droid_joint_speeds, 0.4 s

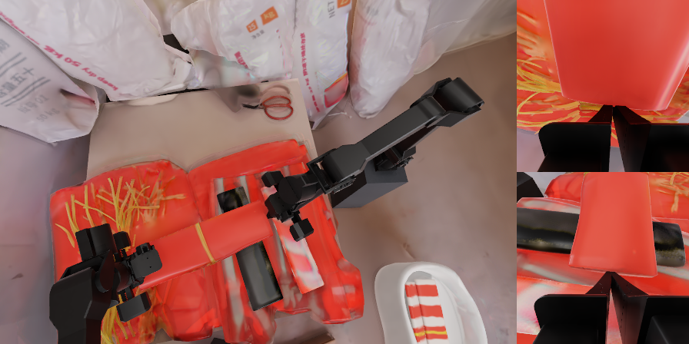R joints 25 97 63 -16 0 0, 184 -45 525, 27 59 -76, 91 -41 0, 0. L joints 34 112 95 -65 -10 88, 369 288 526, 20 9 -98, -89 44 -14, 0. Camera 133 65 1184, 22 -27 -94, -78 -63 -1

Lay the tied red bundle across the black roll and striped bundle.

[0.23, -0.46, -0.39, -0.21, 0.13, 0.17, 1.00, -0.41, -0.09, -0.11, -0.02, -0.05, -0.39, 1.00]
